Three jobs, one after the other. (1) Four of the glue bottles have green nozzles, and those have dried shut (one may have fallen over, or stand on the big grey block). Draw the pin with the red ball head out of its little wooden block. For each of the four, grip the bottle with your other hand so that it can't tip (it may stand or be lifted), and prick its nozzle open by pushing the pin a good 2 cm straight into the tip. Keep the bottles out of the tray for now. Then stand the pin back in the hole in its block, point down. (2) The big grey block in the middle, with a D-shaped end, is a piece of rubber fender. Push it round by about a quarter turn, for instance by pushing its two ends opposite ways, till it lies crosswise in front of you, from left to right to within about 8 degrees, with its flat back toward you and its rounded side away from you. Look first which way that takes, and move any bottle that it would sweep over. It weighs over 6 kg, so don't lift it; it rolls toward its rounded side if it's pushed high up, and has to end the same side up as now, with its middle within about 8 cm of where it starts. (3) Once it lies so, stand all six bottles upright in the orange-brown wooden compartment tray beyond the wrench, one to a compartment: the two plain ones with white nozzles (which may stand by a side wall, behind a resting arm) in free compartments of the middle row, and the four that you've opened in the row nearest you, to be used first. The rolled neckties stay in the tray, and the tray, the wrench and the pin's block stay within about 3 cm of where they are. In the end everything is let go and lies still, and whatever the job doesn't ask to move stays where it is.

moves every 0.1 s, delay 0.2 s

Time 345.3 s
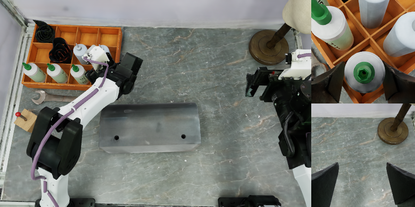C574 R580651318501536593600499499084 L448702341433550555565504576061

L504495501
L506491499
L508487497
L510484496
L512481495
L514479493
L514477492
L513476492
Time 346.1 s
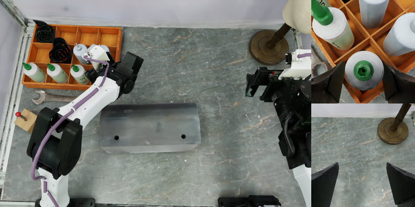C574 R580651318501536593600499499084 L449701341432550554564504576061

L511473493503500498500
L511471493503500498500
L511470493503500498500
L511469493504500498500
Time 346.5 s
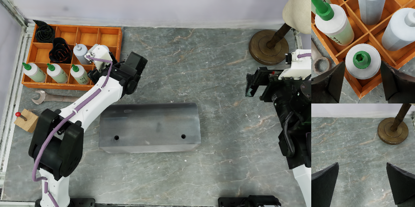C574 R580651318501536593600499499084 L451698339433551554565506576061

L511470492503500499500
L510470492503500499500
L510469492503500499500
L509468491503500499500
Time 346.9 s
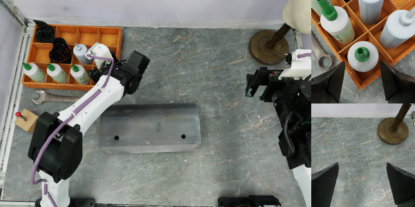C574 R580651318501536593600499499084 L453694338433551554565505576061

L509465490503502499500
L510462489503504499500
L509457487503510499500
L509454485503516499500
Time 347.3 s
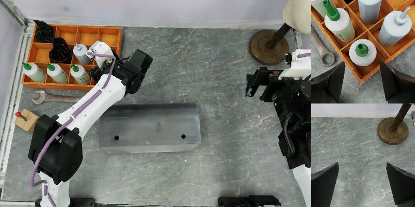C574 R580651318501536593600499499084 L455690336434551554565505575061

L506457481502523500500
L506461481501528499500
L508466477502529499500
L510468473503530498500
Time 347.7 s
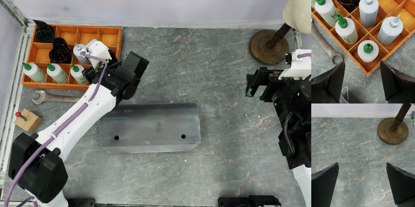C574 R580651318501536593600499499084 L454678331441550563574504567061

L512474476504525498500
L513475474504525498500
L513477473505524498500
L510482470504524499500
